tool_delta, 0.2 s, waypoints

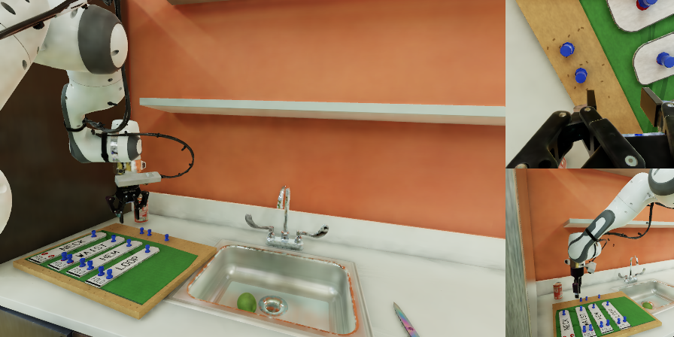R -425 337 846, 1 100 3, -70 3 -71, 46. Camera 532, 1 16 99, 100 -5 0

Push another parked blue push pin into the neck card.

R512462516497501498500
